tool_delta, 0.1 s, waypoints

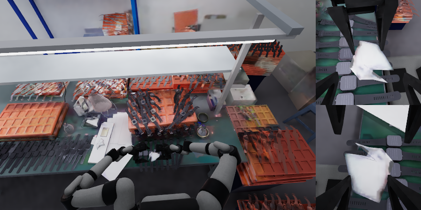R -16 1075 409, -76 64 -11, -14 0 99, 49. L -82 1052 405, 81 58 -3, -3 0 -100, 88. Camera 1179, -1 78 63, 100 1 0

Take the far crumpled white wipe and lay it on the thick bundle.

R500500500500500500497 L502500523501501499502
